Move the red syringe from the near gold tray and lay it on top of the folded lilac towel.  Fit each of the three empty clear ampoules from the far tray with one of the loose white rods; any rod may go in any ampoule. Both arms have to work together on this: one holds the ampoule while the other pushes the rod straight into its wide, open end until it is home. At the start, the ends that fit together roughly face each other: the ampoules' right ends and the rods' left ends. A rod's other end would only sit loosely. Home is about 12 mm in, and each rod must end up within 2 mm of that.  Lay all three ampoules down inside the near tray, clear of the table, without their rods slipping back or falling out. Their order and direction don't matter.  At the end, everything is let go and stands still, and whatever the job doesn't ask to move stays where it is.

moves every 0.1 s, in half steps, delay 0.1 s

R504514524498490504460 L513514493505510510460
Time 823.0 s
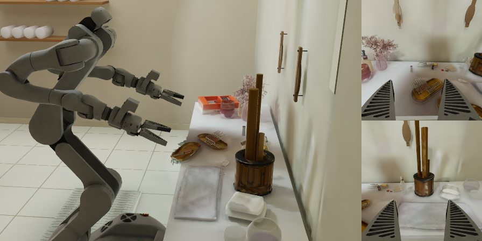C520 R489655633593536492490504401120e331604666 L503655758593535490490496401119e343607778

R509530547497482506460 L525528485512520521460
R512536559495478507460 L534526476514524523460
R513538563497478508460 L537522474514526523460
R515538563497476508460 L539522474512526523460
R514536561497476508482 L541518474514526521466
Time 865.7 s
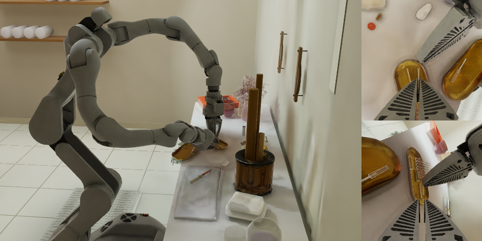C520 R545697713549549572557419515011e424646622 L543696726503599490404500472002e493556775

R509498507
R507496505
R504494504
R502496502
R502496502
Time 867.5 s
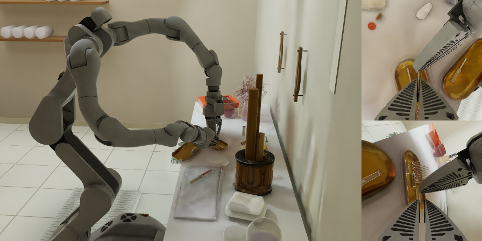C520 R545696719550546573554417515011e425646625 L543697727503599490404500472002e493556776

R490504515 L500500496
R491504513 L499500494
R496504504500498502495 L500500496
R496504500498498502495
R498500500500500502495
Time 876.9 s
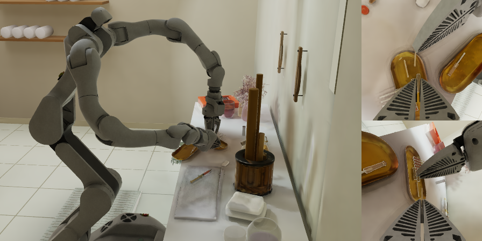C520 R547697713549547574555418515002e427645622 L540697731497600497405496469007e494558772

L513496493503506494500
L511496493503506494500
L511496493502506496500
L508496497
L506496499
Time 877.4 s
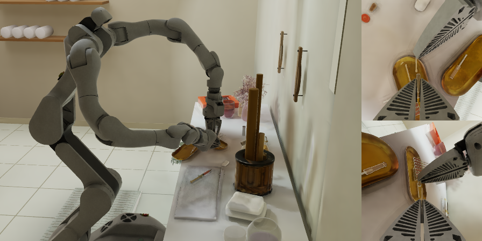C520 R546697713549547574555418516002e427645622 L541697728500600498404499472007e494557770

L506496503
L506496503
L506496503
L506496503
L504498502
hold
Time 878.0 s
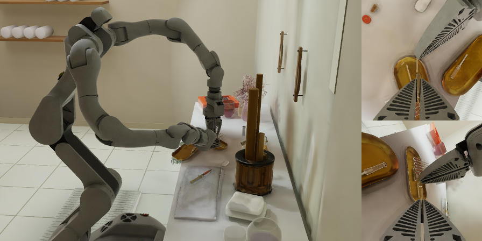C520 R546697713549547574555418516002e426645622 L542697729500600498404500473007e494557770

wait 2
R498502502
R494504505
R494504505
R497500508
R499498510
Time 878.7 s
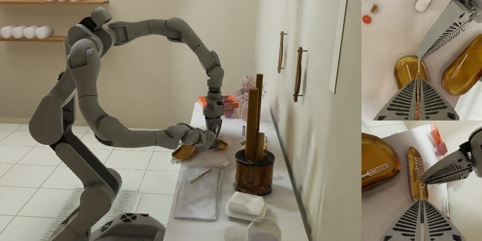C520 R545698713549547573555418516002e426645622 L542697729500600498404500473007e494557770

R499496512
R501496508
R502494504
R502496504
R502496504
R502496504
R500496502
R500496502
R500496502
R500496502
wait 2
L496502498
L494504499
L494504499
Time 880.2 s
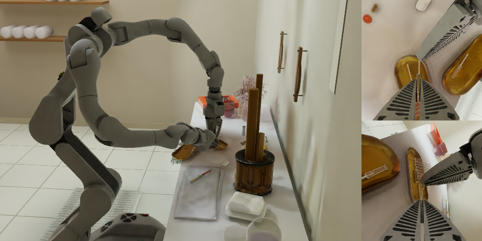C520 R545698715549547573555418516002e426646623 L542697729501600499404500473007e494557770

L494504497
L494504497
L494504497
L494504497
L494502497
L496502496
L496502496
L496500496
L498500498
hold
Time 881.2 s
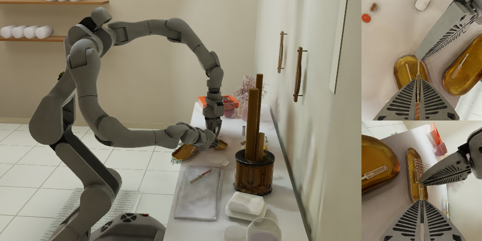C520 R545698715549547573555418516002e426646623 L541697729500600499404500473007e494557770

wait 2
L500492498
L500484500
L500486500
L504492500
L504496502
L504496502
L504496502
L504496502
L504496502
L504496502
L504498502
L504498502
L506502501
L506506503
L508508503
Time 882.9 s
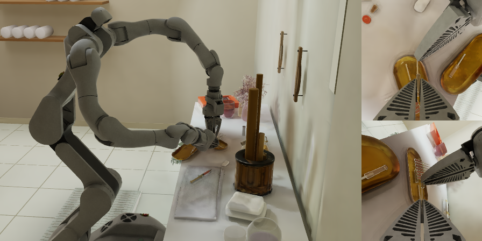C520 R545698715549547573555418516002e426646623 L541696729500600498404499472007e494557771

L506508503
L504504504
L504504502
L504504502
L504502502
L502502502
hold
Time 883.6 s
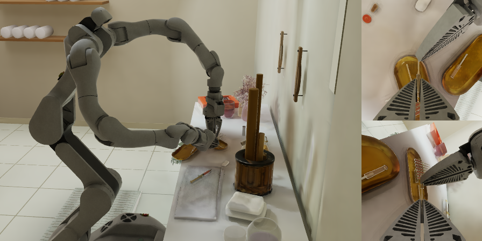C520 R545698715549547573555418516002e426646623 L542697729500600498404499473007e494557770

hold
L500504504
L500502504
L500502504
L502500504
L502500504
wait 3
L500500500
L500500496
hold
hold
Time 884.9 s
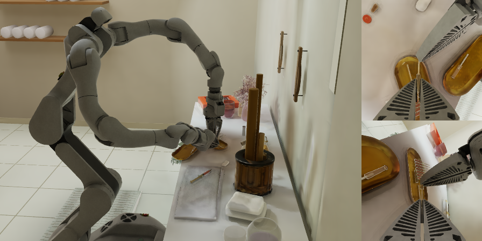C520 R545698715549547574555418516002e426646623 L542697729500600498404500473007e494557770

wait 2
R500500504
R499500510
R499502508
R497502508
R497502510
R497502512
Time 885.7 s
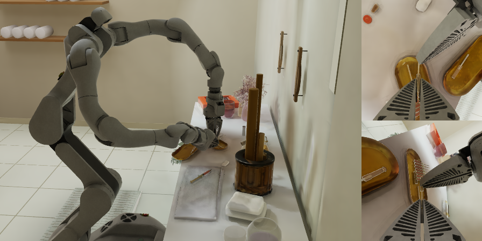C520 R545697716549547574555418516002e426646624 L542697729501600498404500473007e494557770

R497502510
R497502506
R498502504
R498502504
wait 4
L498500498500500500514
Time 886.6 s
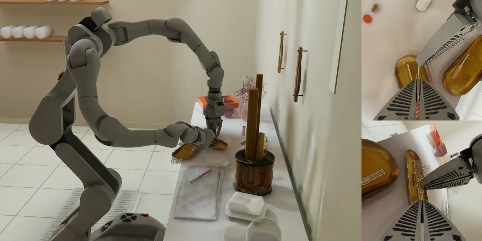C520 R545698718549547573555418516002e425646624 L542697729500600499404500473007e494557770

L498500498500500500514
L500500500500500500510
hold
hold
hold
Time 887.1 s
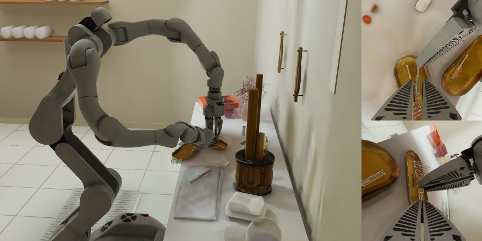C520 R545698718549547574555418516002e425646623 L542697729500600498404500473019e494557770

hold
R506500479
R512500461
R506492443500506502500
R495484436499512506500
R459494458497522514500 L512502501498490498494
R435500479496528521500 L524504501494482497494
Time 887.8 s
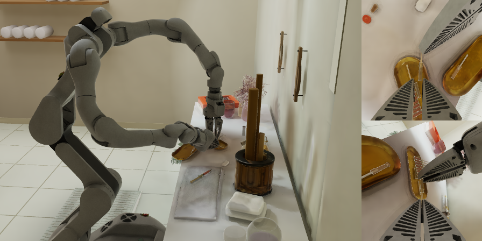C520 R543695707553550569559420512002e420646620 L543697728501600498404500471017e494558770

R447506495498518516500 L516504502496486498493
R448504499497520514500 L516506502496484498500
R441498494496528519500 L520508500494480499500
R452498501499520514500 L515508505496486498500
R454498501499520514500 L504516504496484498500
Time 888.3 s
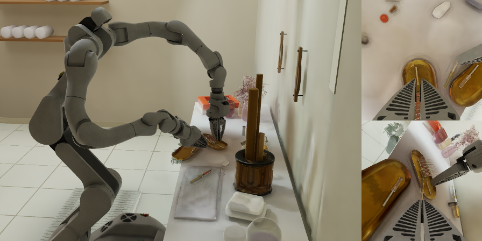C520 R529696708557559557571430502002e403648622 L548699729504600494409501458010e494561772

R442498500498526518500 L500524500492480499500
R451498509501520514500 L496520504496486500500
R458500506501518512500 L498508504498494500500
R456502503497518514500
R454498505499518514500
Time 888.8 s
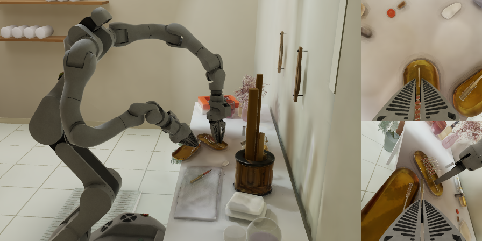C520 R519696708558567547578438491002e395650627 L549702729506599492413501451010e494564775

R470496503501514508500 L497500494
R476504503501512508500 L497500494e501492492
R478510502499512508500 Le501490492
R482508502499510508500 L508492497
R484506502501508508500 L502496500
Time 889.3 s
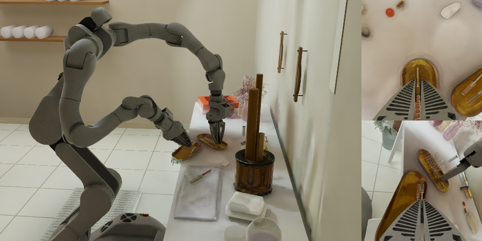C520 R512697708558572539581444483002e391651633 L548702729505599491413500451010e494563774

R490504501501506506500 L500500502
R492504501500506504500
R492502501500506502500
R490504499498506504500
R488506501498506504500
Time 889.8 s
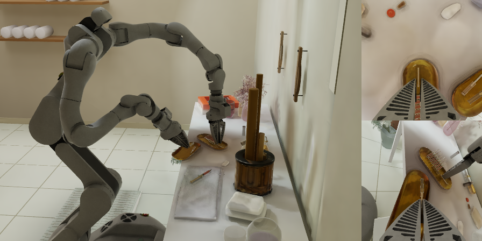C520 R509698708557575535582448479002e390651636 L548702729506599491413500450010e494563774

hold
hold
hold
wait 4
R500508500 L502502502
R500512500 L502504502
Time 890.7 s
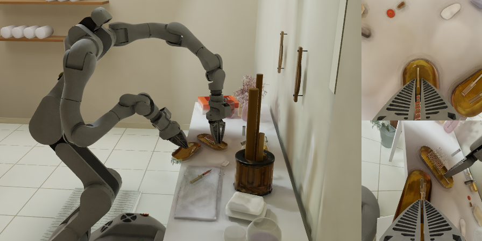C520 R508699708557575534582448477002e390652637 L548702729506599491413500450010e494563774

R498510500 L500504502
R498510500 L498506502
R500512500 L498508502
R502508498 L498508502
R502506498 L498508502
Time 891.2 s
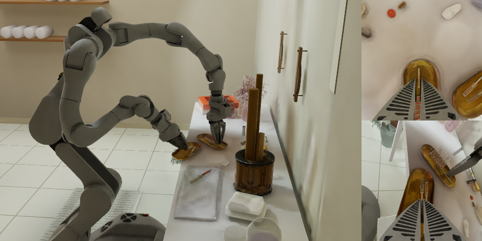C520 R508701709557575534582448477002e389651637 L549702729506599491413500450010e494563774

R502506498 L498510502
R502504498502500502514e505500491 L498510502
R500502498502500502510e505500489 L498510504
R505498493500500498506 L500508504
R506496497 L500506504
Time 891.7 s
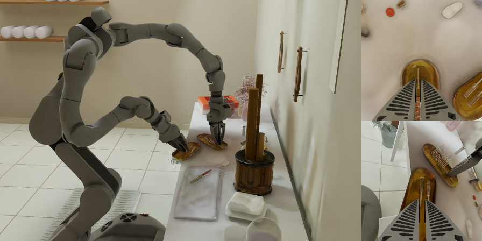C520 R507703709556575535583449477012e390651637 L548704729506599491413500450010e494564774

R504496500 L498504502
L498504502
L498502502
hold
hold
hold
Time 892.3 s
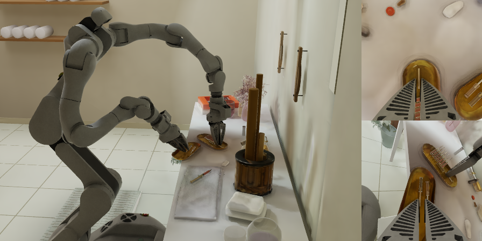C520 R508702708556575535583448477012e390651636 L549704729506599491413501450010e495564774

hold
L498502500500500502495
L498502500500500502495
L502500504
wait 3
R506470499501490492500 L502492502
R512440501503478486500 L502484502
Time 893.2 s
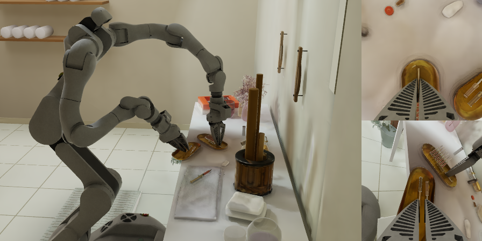C520 R509700709557573537582447479012e390651634 L548704729505599491413500450002e495564773

R506460499501482490500 L502486500
R528484501501482488500 L500482496500506500500
R557490502502478484500 L497476494500514500500
R546496497501484488500 L502480496498510498500
R546502499499482488500 L499482490498510498500
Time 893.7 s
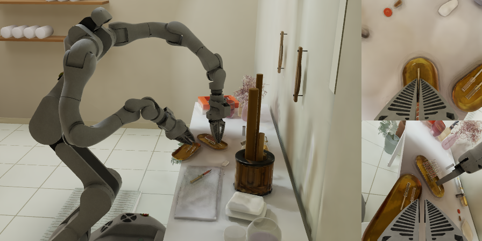C520 R516693709558566548578438490012e394650626 L548701730504600492411500455002e494562774

R561506502500476484500 L493482491498514500500
R550506495501484488500 L493484489498510500500
R548508495501484488500 L493486489498510498500
R561510502502478484500 L487488489500514498500
R550508495501484488500 L491490491500510500500
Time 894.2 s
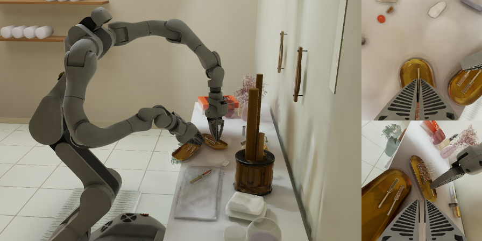C520 R531694710556557560570428503012e405648621 L545698729504600491406501465002e493559775

R544508495499486490500 L493490489498510500500
R544508501501484490500 L491490489498510500500
R543510504501484490500 L489490489498510500500
R530508503501488492500 L495492492498508500500
R521508510501488494500 L499494494
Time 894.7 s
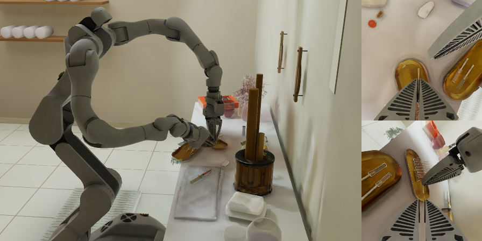C520 R541695709554551567562422510012e417646619 L543697727503600491404500472002e493557776

R514510515501488494500 L501496494
R514508515501490494500 L502496496
R509510513500492496500 L502496496
R507510511500494496500 L500496496
R507508509
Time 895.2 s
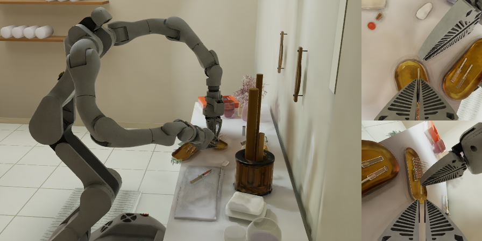C520 R545696712551548571558420513012e423645620 L543697727503599490404500472002e493556776

R505510510500494498500
R505510512500494496500
R505510510500494496500
R499508508
R496506504
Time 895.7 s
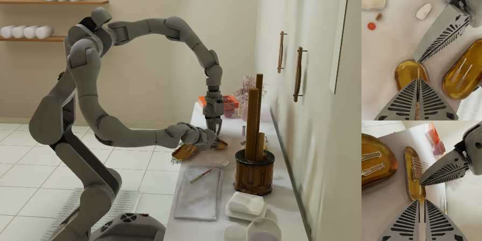C520 R547696713550546574555418515012e426645621 L543696727503599490404500473002e493556776

R494508505
R494508505
R494508505
R496506502
R498504500
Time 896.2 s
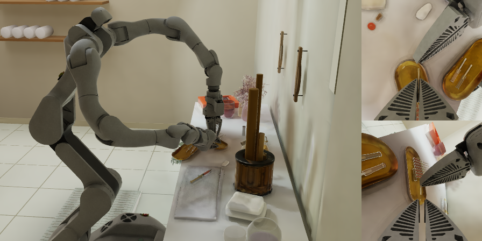C520 R546697714549546574555418515012e427645621 L543696727503599490404500473002e493556776

hold
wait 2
R495500513
R492500521
R492500523
R495504513
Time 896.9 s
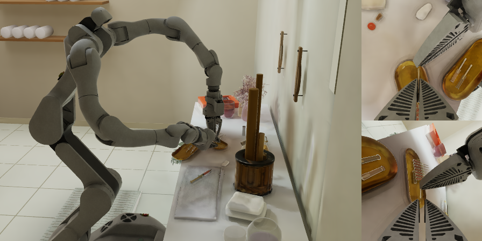C520 R546696717549546574554417515012e426645622 L543696727503599490404500473002e493556776

R495506511
R495506511
R493506511
R493504509
R493506511
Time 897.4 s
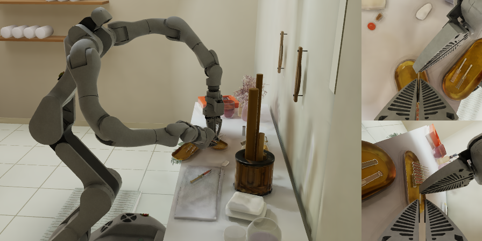C520 R545696720549546574554417515012e426646624 L543696727503599490404500473002e493556776

R493506511
R495504507
R496504502498502502495
R498506500498502502495
R498504500500500502495
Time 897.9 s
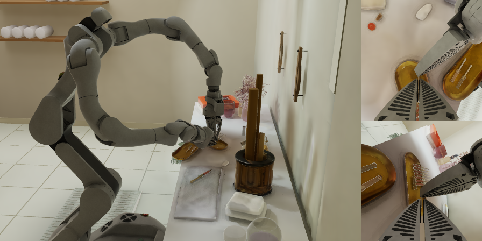C520 R544697721549547573555418516003e426646624 L543696727503599490404500473002e493556776

hold
hold
hold
R500500500500500500504
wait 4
L500502500500500500511
L500502500500500500511
L500502500500500500508
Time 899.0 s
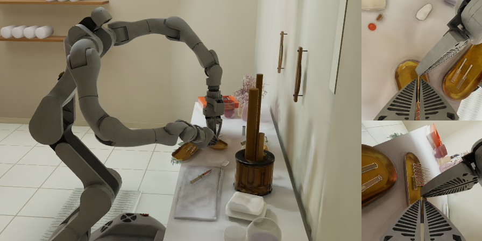C520 R544697721549547573555418516002e426646624 L543696727503599490404500473010e493556776

hold
hold
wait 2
R506500479 L499500512502490500500
R510502463 L498502522502482500500
R514500464 L498502520500486500500
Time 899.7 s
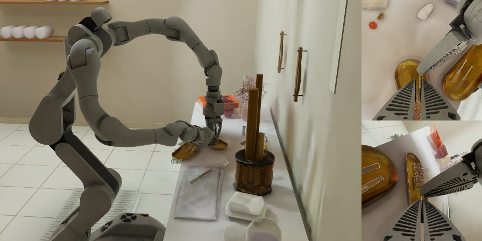C520 R544698719548547574556418516002e426646624 L543696728504599490406500467012e493557777

R515496468 L500504516500488500500
R515494468 L503504514500488500500
R515494468 L504506516500488500500
R513494474 L506506515500490500500
R512494479 L503504512502492500500
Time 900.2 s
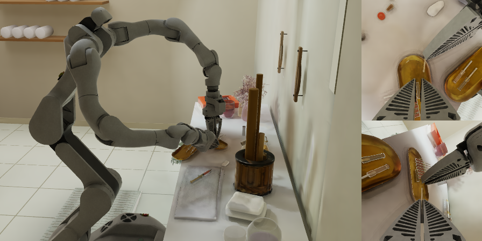C520 R545698713548547574556418516002e427645621 L543698731505599490409500459012e492558779

R510494485 L503506508502492500500
R509494491 L503508506500490500500
R509494493 L501512506500490500500
R509494493 L501512508500490500500
R506496495 L501512508500490502500
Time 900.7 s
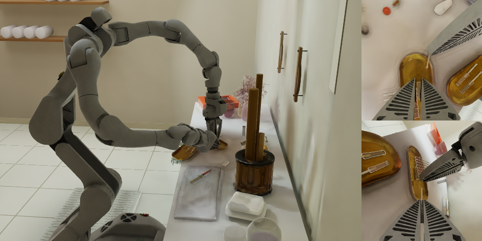C520 R546698712549547574555418516002e427644620 L544700732506599491412500452012e493560780

R502498498 L501506506502494500500
L500502504
hold
hold
hold
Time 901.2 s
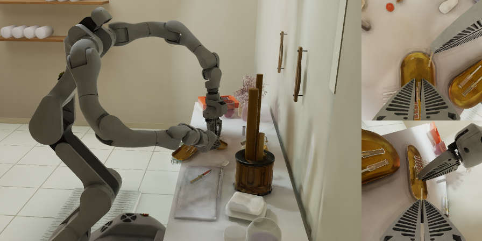C520 R547698711549547573555418516002e427644620 L544701732506599492414501450012e493561780

L496500500500498502500
L496502498
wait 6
L500504500
L500508498
L500510498
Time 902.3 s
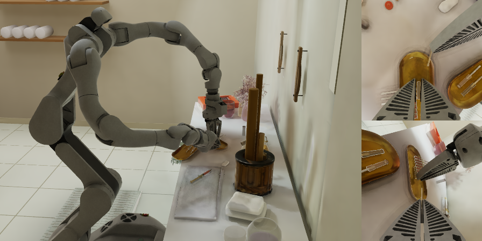C520 R547697711549547573555418516002e427644620 L543702732505600492414500449012e493562779

L502510498
L502508498
L502508500
L504508500
L504506502
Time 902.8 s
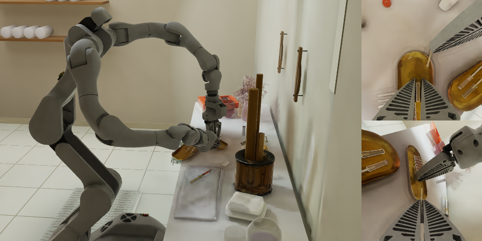C520 R547697711549547573555418516002e427644620 L543703732505600491414500449012e493563779

L502504502
hold
hold
hold
hold
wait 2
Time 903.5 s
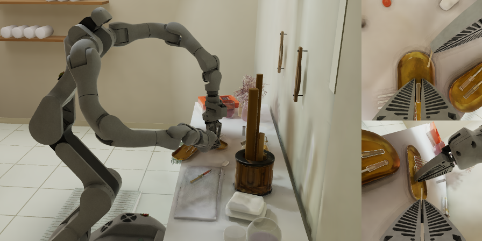C520 R547697711549547573555418516002e427644620 L544704732505600492414500449012e493563779

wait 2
L500500500498500500495
L500500500498500500495
L500500500500498500495
L500500500500500500495
L498500498500500502495
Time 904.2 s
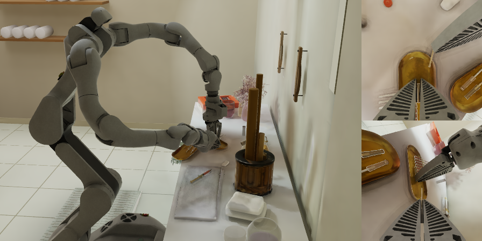C520 R547697711549547573555418516002e427644620 L544704732506599491414500449007e493563779

L498500498500500502495
L498496500500500500504
L496492500
L496490498
L497492494
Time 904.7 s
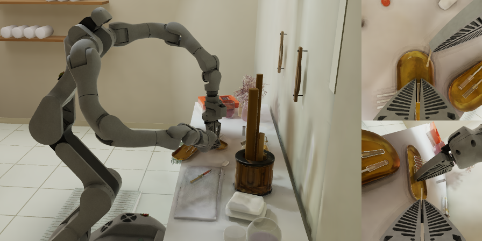C520 R547697711549547573555418516002e427644620 L543704732505599491414500449007e493563779

L495494492
L491496493
L491498495
L496500496
L500502496
